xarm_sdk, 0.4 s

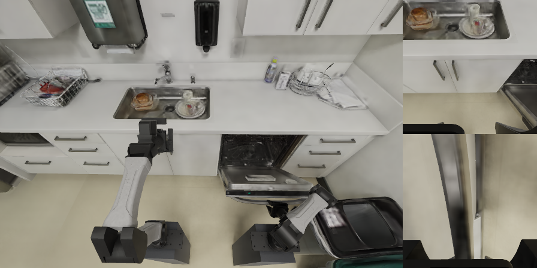R 251 -368 -303, 75 4 -66, -66 3 -75, 39. L 339 251 232, 76 -1 -65, -1 -100 0, 74. Camera -101 50 855, 64 3 -77, 2 -100 -2
right.set_servo_cartesian([250.9, -368.1, -303.4, -131.2, 2.6, -89.5])
right.set_gripper_position(453)
left.set_servo_cartesian([338.7, 250.7, 231.5, 179.7, -49.7, -0.5])
left.set_gripper_position(845)

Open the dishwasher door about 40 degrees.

right.set_servo_cartesian([209.4, -384.6, -238.8, -135.6, 0.7, -90.2])
right.set_gripper_position(449)
left.set_servo_cartesian([338.6, 250.7, 231.3, 179.7, -49.6, -0.5])
